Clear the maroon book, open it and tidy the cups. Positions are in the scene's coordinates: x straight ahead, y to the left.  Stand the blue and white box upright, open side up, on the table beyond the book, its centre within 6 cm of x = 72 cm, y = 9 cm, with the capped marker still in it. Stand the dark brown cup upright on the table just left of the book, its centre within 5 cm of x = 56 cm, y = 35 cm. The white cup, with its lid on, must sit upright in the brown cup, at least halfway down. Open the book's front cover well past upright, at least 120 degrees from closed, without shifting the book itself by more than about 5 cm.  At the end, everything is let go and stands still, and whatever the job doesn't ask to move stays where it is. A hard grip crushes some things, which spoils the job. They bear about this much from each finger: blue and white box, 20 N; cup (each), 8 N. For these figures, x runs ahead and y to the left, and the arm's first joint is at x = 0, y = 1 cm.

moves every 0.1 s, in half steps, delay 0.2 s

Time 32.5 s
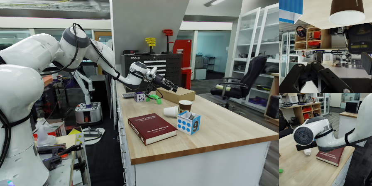C517 R563564466584543468535501594071e422499413

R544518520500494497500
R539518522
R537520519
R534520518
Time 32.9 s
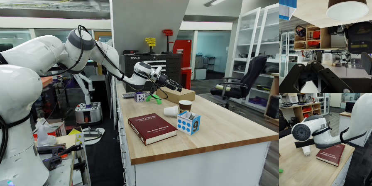C517 R570563465585543468535501594071e428501412

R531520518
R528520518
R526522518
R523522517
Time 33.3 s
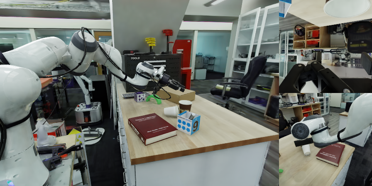C517 R574563465585542469534500594071e431503411

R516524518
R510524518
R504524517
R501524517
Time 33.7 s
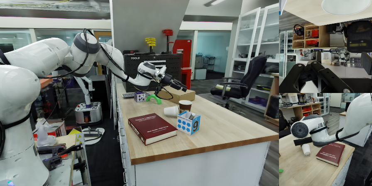C517 R577563465585542469534500594071e434505410

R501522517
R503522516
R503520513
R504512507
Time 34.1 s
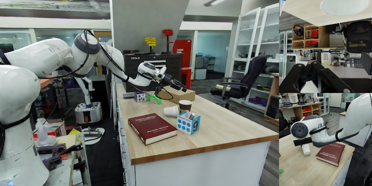C517 R577564466585543470533500594071e434506410

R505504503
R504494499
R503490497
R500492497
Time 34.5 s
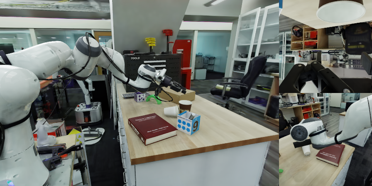C517 R577567467585543470533500595071e435508411

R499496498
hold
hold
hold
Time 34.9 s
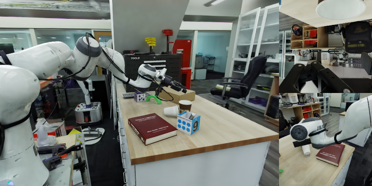C517 R578566467586542470533500595071e435508410

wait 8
R485508497506500516500
R472518498513498531500
R461522497521496543517
R455520499524492550517
R453518501530490553514
R452518502530490553500
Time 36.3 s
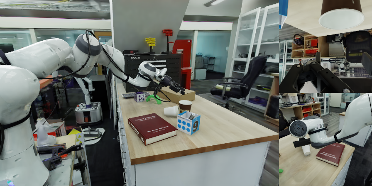C517 R574570467580553472533500594079e436504409

R449522502530490553500
R449524504531490552500
R449526504531490552500
R447524503530490551500
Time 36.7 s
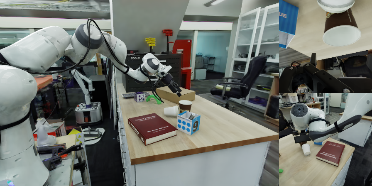C517 R568573466563576482532497595088e439494404

R449524502529490549500
R448524497527492550500
R449526499526494549500
R453524498523494546500
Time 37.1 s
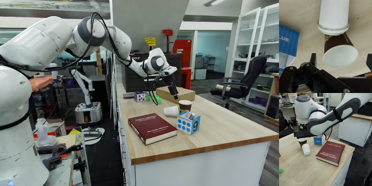C517 R562578467541591496529490595088e445488397

R467518499517496535500
R477514501515498527500
R487512503513498521500
R491514505510498518500
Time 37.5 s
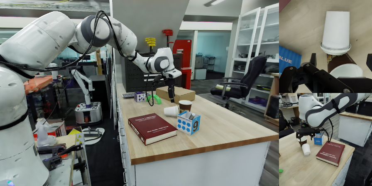C517 R555583467520598508529487595088e450486392

R495514504509500516500
R501516504507500515500
R505520506509500513500
R510522505508500512500
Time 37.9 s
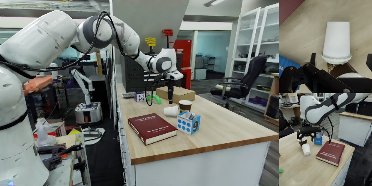C517 R552585467510599512529485595088e453487389

R511518504504502507500
R515512503
R514506504
R514504504
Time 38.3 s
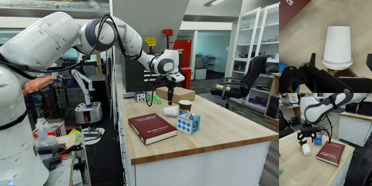C517 R551587467505599515529484595088e455489388

R513504502
R514506501
R513506500
R510506499
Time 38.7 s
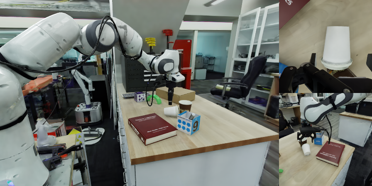C517 R551587468504599515528484595088e455490389

R506502500
hold
hold
R496498501
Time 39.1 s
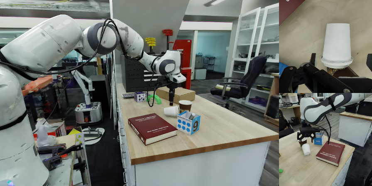C517 R553588468504599516529484594088e457491388

hold
hold
hold
hold
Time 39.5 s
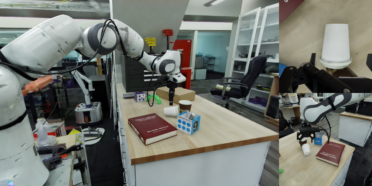C517 R553588468504599516530484594088e457492388

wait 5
R499500496
R499500496
R500498494
R502498496
R502498496
R502496496
R505520506
R506544516502502499500
R507566520
R511580525
R518574527
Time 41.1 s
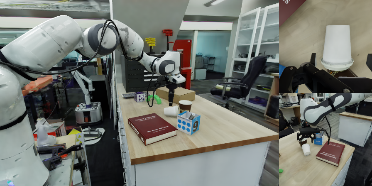C517 R552590468504599515530485594088e457493389

R522564529
R523552530506500498500
R522542529506500498500
R522534529507500496500
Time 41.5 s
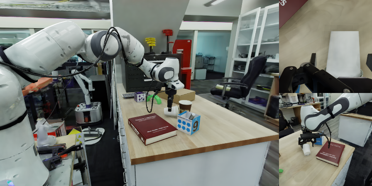C517 R551600468503599513531486594088e458498390

R519530526507500496500
R519526523507500496500
R519526523507500496500
R518528521507500496500
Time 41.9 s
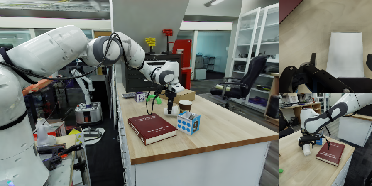C517 R551604469503599513530486594088e458502391

R518528521507500496500
R517522520506500498500
R517516523506500498500
R517512523507500496500
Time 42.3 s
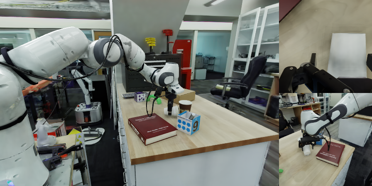C517 R552607469503599513530487594088e459503391

R517510520506500498500
R516510518506500498500
R516510518506500498500
R514508517506500498500
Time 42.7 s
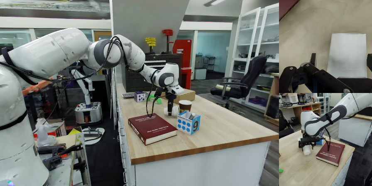C517 R552607470503599513530486594088e459505391

R513502515506502498500
R512496511
R508494506
R503494503
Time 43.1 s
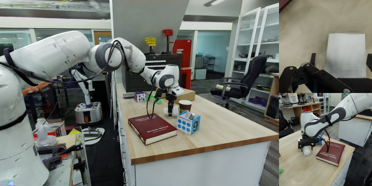C517 R553609471504599515530485594088e460507391

R498496501
R496498501
R494500500
R496500498
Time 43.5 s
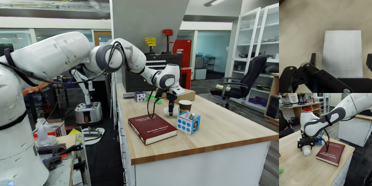C517 R554609472505599516531483594088e460508391

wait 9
R497496500
R497496500
R497496500
R499496498
R499496498
hold
hold
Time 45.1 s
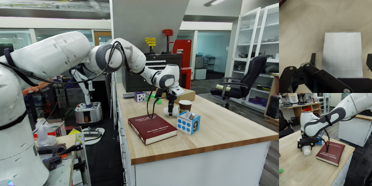C517 R554609472505599516531483594088e460508391

hold
hold
hold
R502500499500498500480
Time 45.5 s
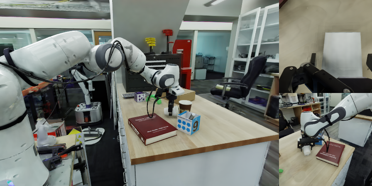C517 R553608472504599516531483594088e460508391

R502500499500498500480
R502500499500498500483
R500500500500498500494
hold
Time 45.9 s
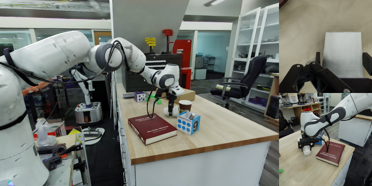C517 R553608472504599516531483594071e460507391

hold
hold
hold
hold
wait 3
